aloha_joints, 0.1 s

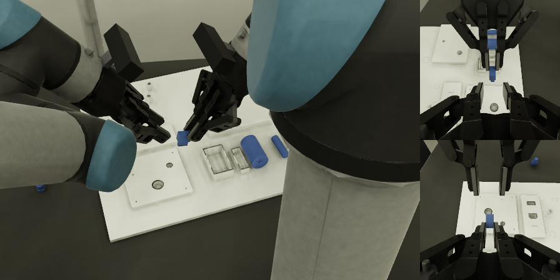R joints -192 -84 121 -112 -57 -116, 446 -72 130, -10 58 -81, 99 17 0, 11. L joints -214 -85 131 -163 -115 40, 433 -6 157, 10 -59 -80, -99 -17 0, 29. Camera -126 4 716, 67 -12 -73, -17 -98 0
[-3.733, -1.475, 2.280, -2.849, -2.011, 0.699, 0.34, -3.349, -1.469, 2.119, -1.960, -0.996, -2.029, 0.13]

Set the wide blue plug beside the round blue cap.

[-3.733, -1.475, 2.280, -2.849, -2.011, 0.699, 0.33, -3.349, -1.472, 2.123, -1.958, -0.995, -2.032, 0.00]
